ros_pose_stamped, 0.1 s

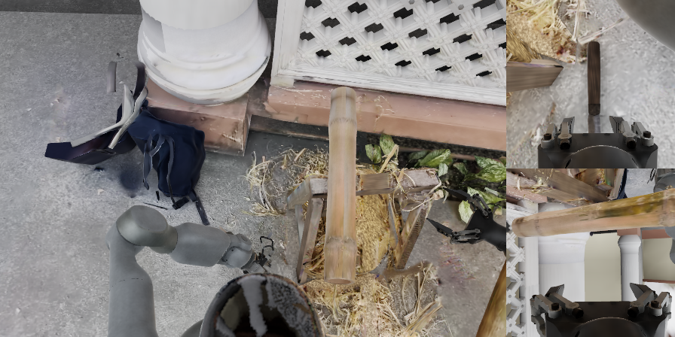R 397 -426 657, 56 82 -10, -82 57 0, 96. L 361 -34 83, 2 -32 -95, -67 70 -26, 52. Camera 11 16 1551, 47 0 -89, 2 -100 1
right_pose: {position: {x: 0.3975, y: -0.4261, z: 0.6573}, orientation: {x: -0.346, y: 0.657, z: 0.312, w: 0.593}}
right_gripper: {position: 0.0959}
left_pose: {position: {x: 0.3611, y: -0.0339, z: 0.0830}, orientation: {x: 0.356, y: -0.920, z: 0.158, w: 0.048}}
left_gripper: {position: 0.0518}

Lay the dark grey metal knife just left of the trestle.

right_pose: {position: {x: 0.3975, y: -0.4258, z: 0.6572}, orientation: {x: -0.345, y: 0.658, z: 0.312, w: 0.592}}
right_gripper: {position: 0.0966}
left_pose: {position: {x: 0.3527, y: -0.0489, z: 0.0476}, orientation: {x: 0.356, y: -0.925, z: 0.132, w: 0.008}}
left_gripper: {position: 0.0503}
